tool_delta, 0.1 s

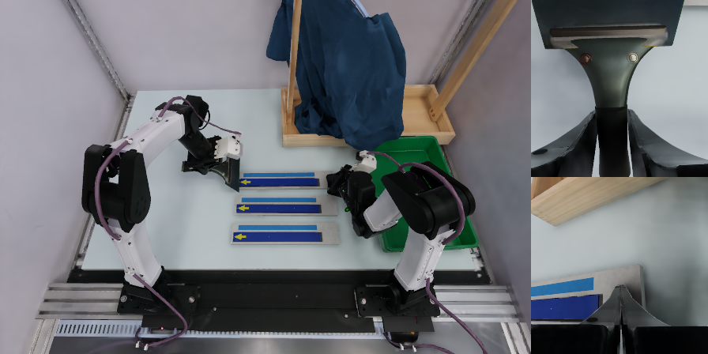R 189 830 495, -17 34 92, 88 48 -2, 0. L -193 771 496, 31 95 4, 2 4 -100, 28. Camera 858, -2 86 51, 100 2 0

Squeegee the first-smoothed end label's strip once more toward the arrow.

R493504499499497499500 L494516495495498501472
